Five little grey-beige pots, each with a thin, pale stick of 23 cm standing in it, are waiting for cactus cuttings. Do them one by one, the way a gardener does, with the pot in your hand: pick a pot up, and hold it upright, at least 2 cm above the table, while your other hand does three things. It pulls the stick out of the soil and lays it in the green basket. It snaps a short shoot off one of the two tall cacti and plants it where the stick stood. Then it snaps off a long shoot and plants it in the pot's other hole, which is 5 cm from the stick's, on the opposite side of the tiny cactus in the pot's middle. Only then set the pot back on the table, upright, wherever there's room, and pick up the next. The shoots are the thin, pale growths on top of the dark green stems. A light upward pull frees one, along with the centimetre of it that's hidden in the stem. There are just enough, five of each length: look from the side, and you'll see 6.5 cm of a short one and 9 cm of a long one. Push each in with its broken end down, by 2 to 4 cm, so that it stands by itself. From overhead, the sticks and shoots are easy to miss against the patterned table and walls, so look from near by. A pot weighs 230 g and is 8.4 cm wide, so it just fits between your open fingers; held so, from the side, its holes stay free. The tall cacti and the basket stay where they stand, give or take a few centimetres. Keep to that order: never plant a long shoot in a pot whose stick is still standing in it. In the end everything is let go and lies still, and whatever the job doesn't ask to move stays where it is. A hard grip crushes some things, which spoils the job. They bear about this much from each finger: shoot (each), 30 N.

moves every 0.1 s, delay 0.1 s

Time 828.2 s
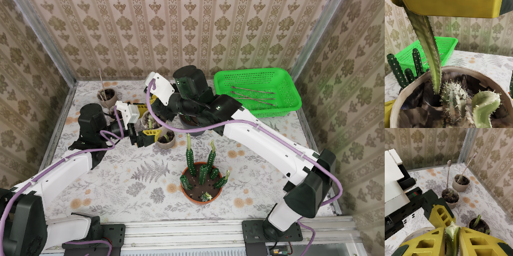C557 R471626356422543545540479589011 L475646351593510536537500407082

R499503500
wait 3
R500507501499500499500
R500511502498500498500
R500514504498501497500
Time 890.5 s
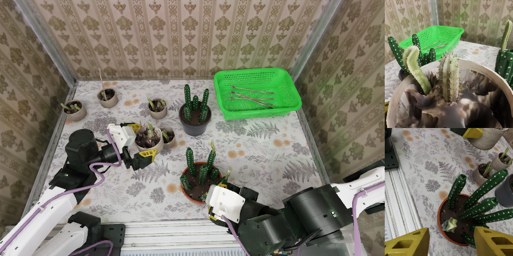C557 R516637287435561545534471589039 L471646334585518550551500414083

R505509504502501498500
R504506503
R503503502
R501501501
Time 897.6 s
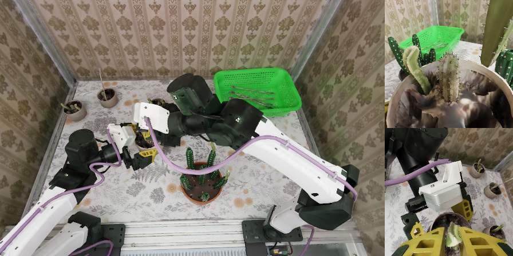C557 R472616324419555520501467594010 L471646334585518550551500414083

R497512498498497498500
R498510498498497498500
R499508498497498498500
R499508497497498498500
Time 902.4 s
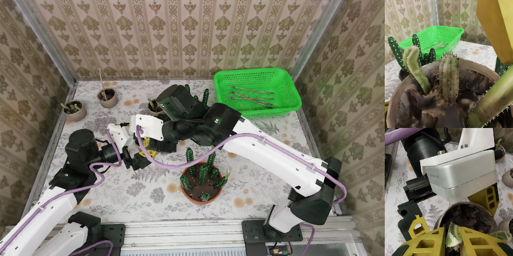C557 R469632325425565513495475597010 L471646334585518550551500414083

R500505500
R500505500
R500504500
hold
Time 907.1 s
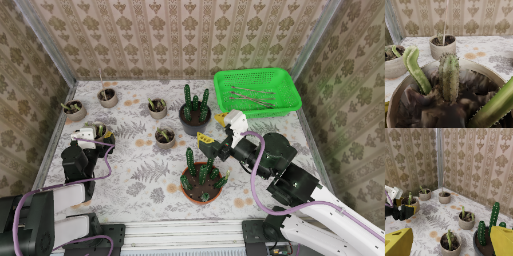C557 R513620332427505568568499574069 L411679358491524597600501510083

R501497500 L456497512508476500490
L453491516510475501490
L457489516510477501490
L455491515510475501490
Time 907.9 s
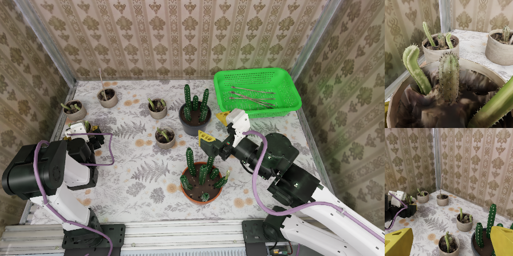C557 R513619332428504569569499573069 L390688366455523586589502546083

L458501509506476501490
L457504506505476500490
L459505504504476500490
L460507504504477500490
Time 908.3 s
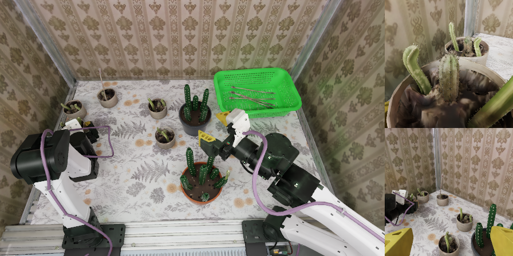C557 R513619332428504569569499573069 L380690371439520577579502562083

L468506500503481500490
L475510496502485500490
L480512494502487500490
L482513496502489500490
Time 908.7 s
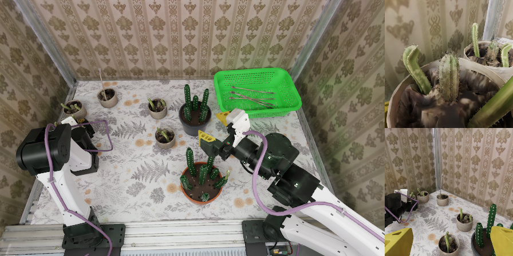C557 R513619332428504569569499573069 L374692373430518569571501571083

L484509496502490500490
L486505496503491500490
L488503495504492501490
L489506495503493501490
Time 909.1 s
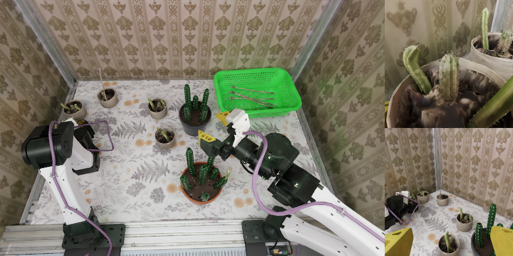C557 R513619332428504569569499573069 L372697373427519566567502574083

L490508494502494500490
L490506495502494500490
L490502495503495500490
L491501495503495500490
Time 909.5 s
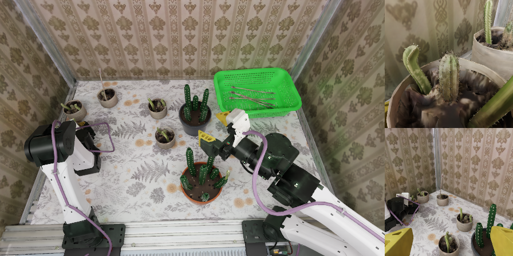C557 R513619332428504569569499572069 L371699373426519565566502575083

L491501495502495500490
L492501495502495500490
L492501495502495500490
L492501495501495500490
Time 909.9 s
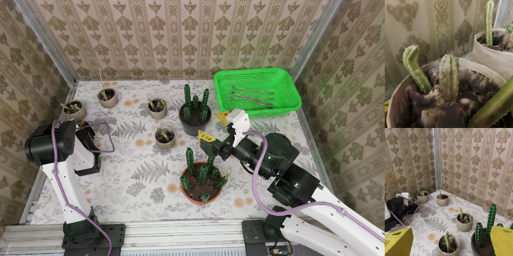C557 R513619332428504569569499573069 L371699373426518565566501575083

L492501495501495500490
L494501496500496500490
L496501497
hold
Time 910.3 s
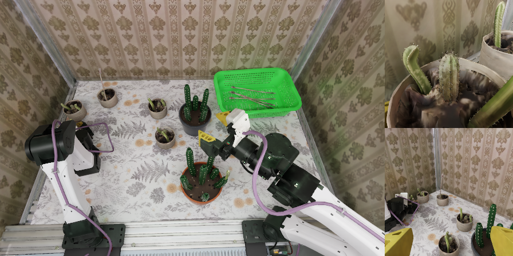C557 R513619332428504569569499573069 L369699372424517562563500577083

hold
hold
hold
hold
L501501500500501500514
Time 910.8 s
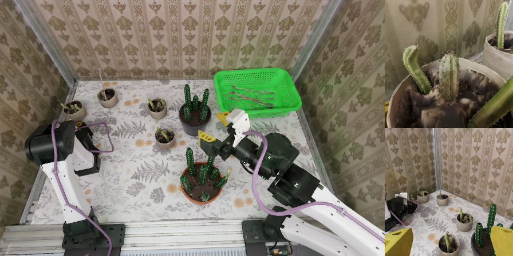C557 R513619332428504569569499573069 L369699372423517562562500578083

L501501500500501500511
L501501500500501500509
L501506499
L501508499496500499500
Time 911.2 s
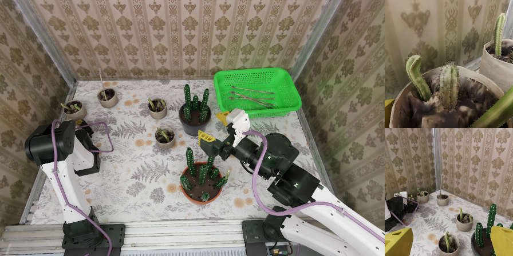C557 R513619332428504569569499573069 L368697372423514562562498578092

L502508499496501499500
L510508491493502499500
L519508484491504498500
L527506476489506498500
L531498475491507499500
L536484475494509499500
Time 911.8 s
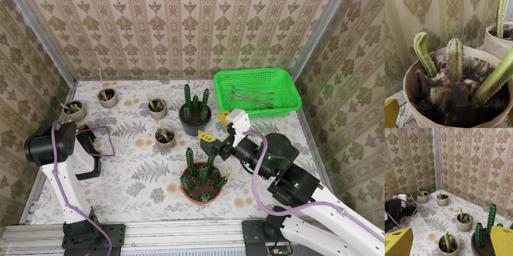C557 R513619332428504569569499573069 L372700367425520563564502577092

L539476474497510500500
L540478491499509501500
L538485510500508502500
L533495520498506502500
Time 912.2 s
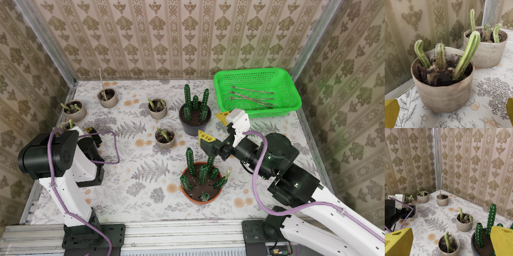C557 R513619332428504569569499573069 L384693363431520570572503570092

L528497526499503502500
L526499530499502502500
L526503531498502503500
L526508531496502503500
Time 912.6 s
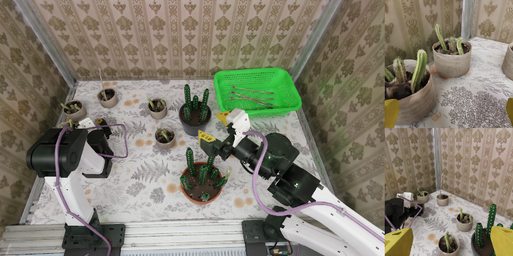C557 R513619332428504569569499573069 L392689372435516574575501566092

L526508531496502503500
L527507531496502504500
L527507532496502504500
L528508531496502505500
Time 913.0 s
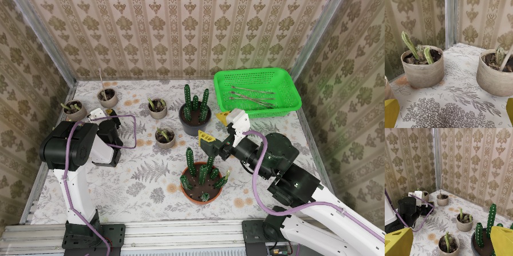C557 R513619332428504569569499573069 L400689384437513577578499563092

L526508529495502505500
L520509519494501505500
L517509516494501504500
L515510514494501504500
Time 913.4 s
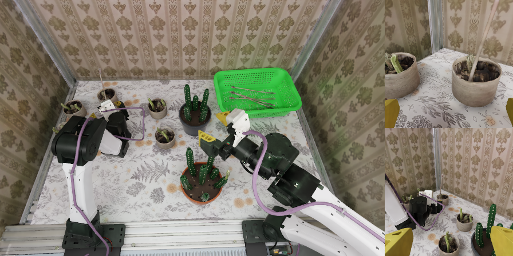C557 R513619332428504569569499573069 L407688396439510579579499561093

L515510514494501504500
L515510512494502504500
L514510509494502504500
L513510508494501504500
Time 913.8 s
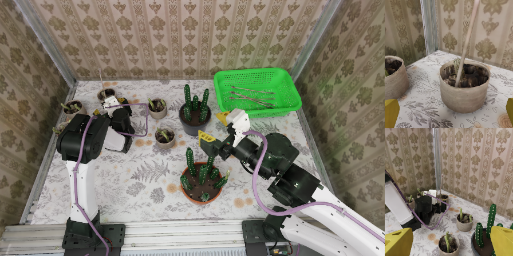C557 R513619332428504569569499573069 L410688401440508579580499560093

L512510507495501504500
L512510506495501504500
L512509506495501504500
L511508506495501503500
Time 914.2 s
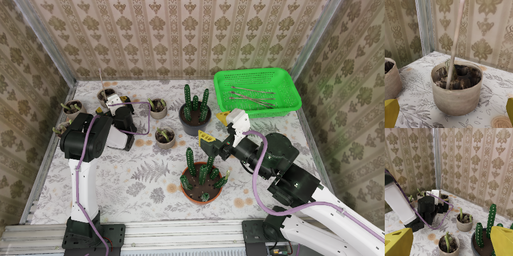C557 R513619332428504569569499573069 L412688403440508580580500560093

L510507504495501503500
L508509501494501503500
L507511499494501503500
L507511499494501503500
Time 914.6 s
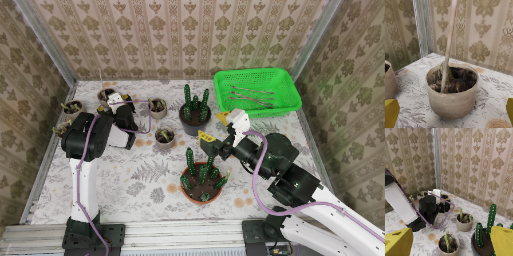C557 R513619332428504569569499573069 L413687405440507580580500560093

L507510499494501503500
L507510499494501503500
L506509499495501503500
L504506500496501502500
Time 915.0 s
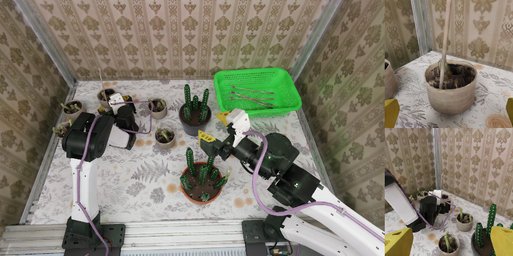C557 R513619332428504569569499573069 L413688405441508580580502559093

L501503500
hold
L500498501
L500497501
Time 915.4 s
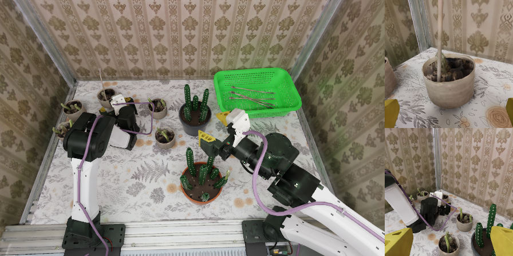C557 R513619332428504569569499573069 L415691405441511580581506559093

L500498501
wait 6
L489505508501497500500
L478512516501494500500
L478514516500494500500
L473521517499494500500
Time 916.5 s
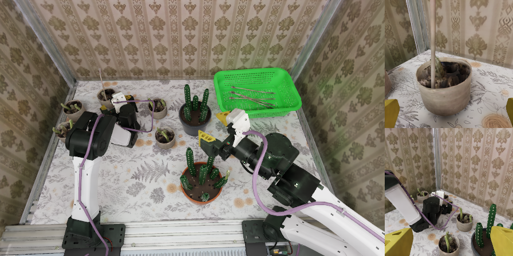C557 R513619332428504569569499573069 L414691409440509580580504560093

L474522517498494500500
L480519515498495500500
L481515513499496500500
L482510511501496500500
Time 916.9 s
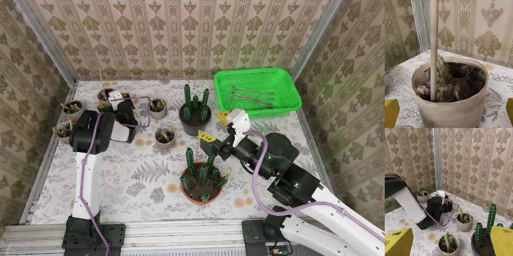C557 R513619332428504569569499573069 L408695414436509577577504564093

L483507511502496499500
L482508509502496500500
L484508507501497500500
L485508507501497500500
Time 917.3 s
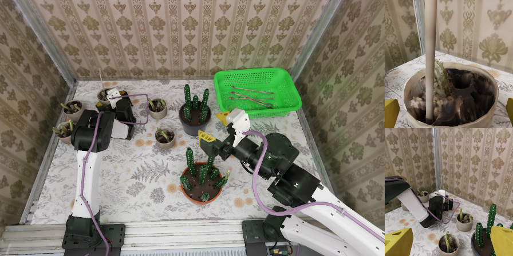C557 R513619332428504569569499573069 L404697419434507575575502566093

L486507505501497500500
L487506505
L488506503
L492506503500498500500
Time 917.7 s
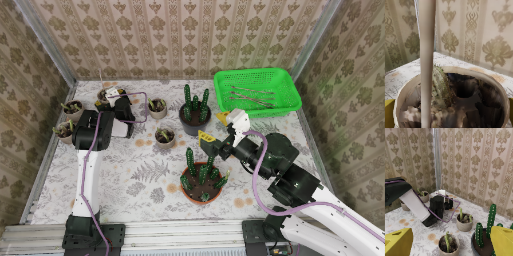C557 R513619332428504569569499573069 L401697421433505574574500567093

L496507504500499500500
L497508503
L497508500
L497508498
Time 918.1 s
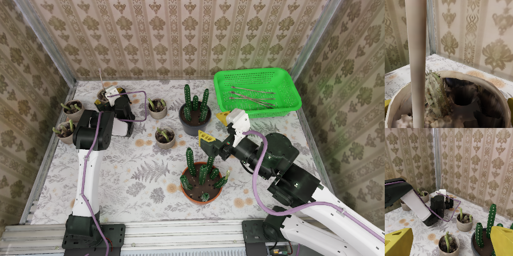C557 R513619332428504569569499573069 L401697422432504573573499568093

L497507498
L497507498
L497507498
L497507498
L497506499
L497504499
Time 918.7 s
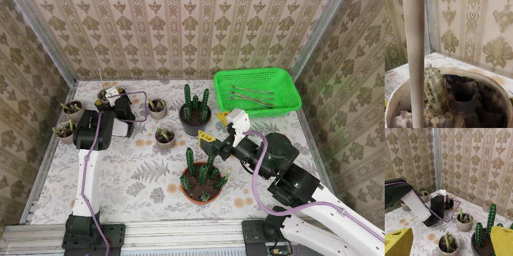C557 R513619332428504569569499573069 L401698422432504573573500568093

L497501499
L497500500
L498500500
hold
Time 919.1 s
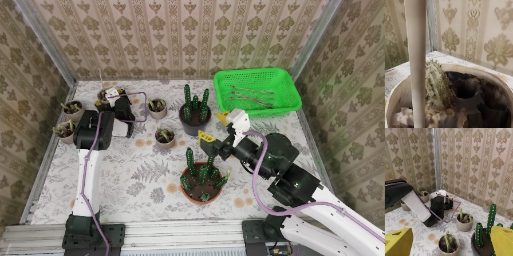C557 R513619332428504569569499573069 L400699422432505573573500568093

hold
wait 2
L500500500500500500491
L500500500500500500491
L500500500500500500482
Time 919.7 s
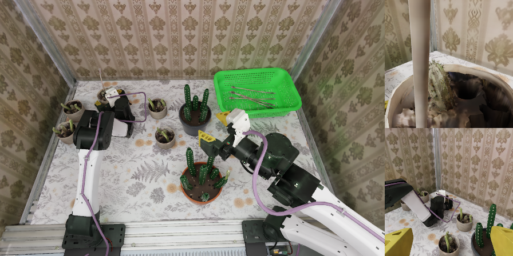C557 R513619332428504569569499573069 L400699422432505573573500568087

L500500500500500500482
L500500500500500500483
L500499500500500500491
L500500500500500500491
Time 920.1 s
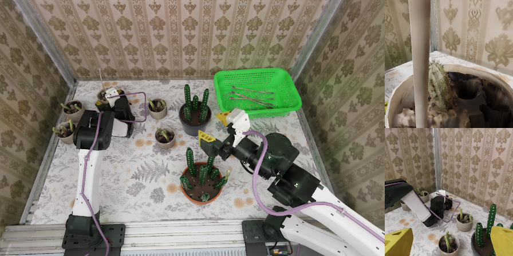C557 R513619332428504569569499573069 L400699422432505573573500568083

R505501496500492500500 L500486500501500500491
R510501492500484499500 L500473500
R508502491500485499500 L502460499501501500490
R498504487500485499500 L504448498501502500490
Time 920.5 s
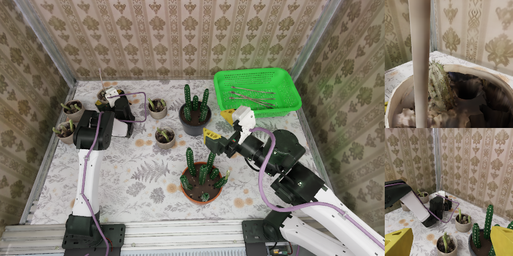C557 R516618334427503568568500573069 L400699422432505573573500568083

R489507486499487498500 L514439493503508500490
R492508491498492498500 L525431490506514499490
R495508495498495498500 L529431492509516498490
R497507497498497498500 L533428493511519498490
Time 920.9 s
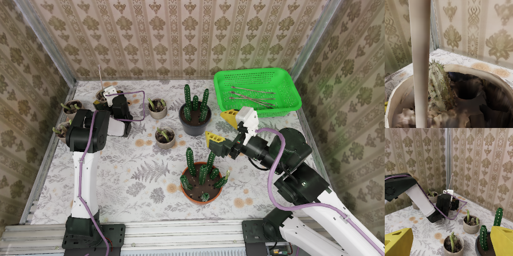C557 R517618331420502560560500580069 L401694418435512575576507565083

R498506499 L541429493512522498490
R499505500 L542435492511522498490
R500504501 L545433491512524498490
R500503502 L546430489512525498490
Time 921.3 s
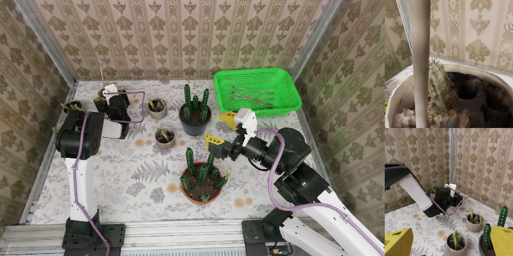C557 R516619330418504557557500582069 L408686414447514584585506552083

R500503502 L536437492512519498490
R500502502 L532440494513516498490
R501501501 L535440491513519498490
L541440483511523498490
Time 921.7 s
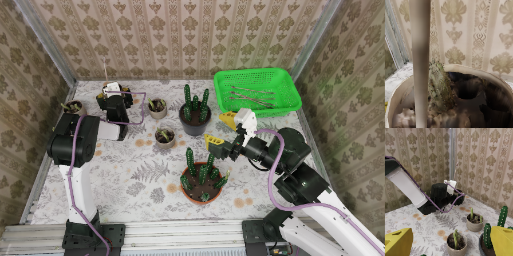C557 R516619330418504557557500582069 L416680412461514591592504539083

L539438484512521498490
L543432483514524498490
L546432481514526498490
L538442482512522498490
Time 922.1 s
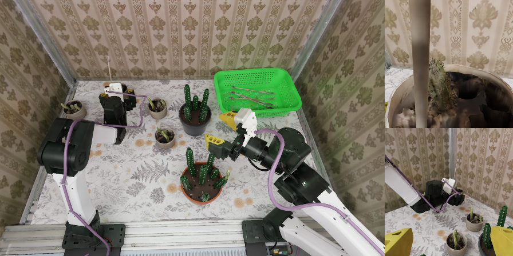C557 R516619330418504558558500582069 L424674408478515596597503522083

L541444479512524498490
L544445475513527497490
L549447469512530497490
L552444468513532497490
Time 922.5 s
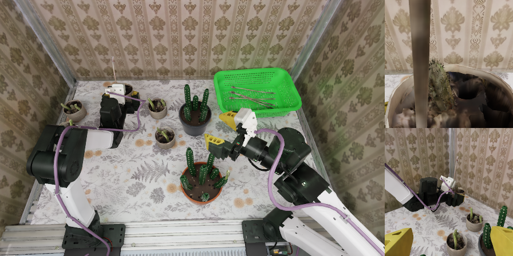C557 R516619330418504558558500582069 L432670403497516599600501503083

L542446476514525497490
L542448475514526497490
L543452473513527498490
L547455469512531498490
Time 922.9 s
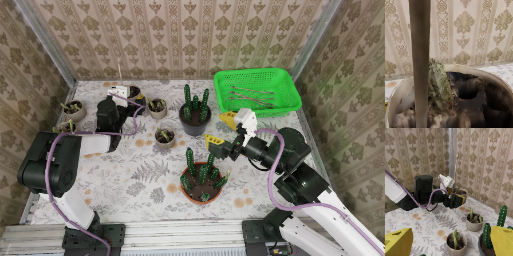C557 R516619330418504558558500582069 L442667398519516597598499481083

L550454467513532497490
L551454463514533497490
L551457458513534497490
L550458453513534497490
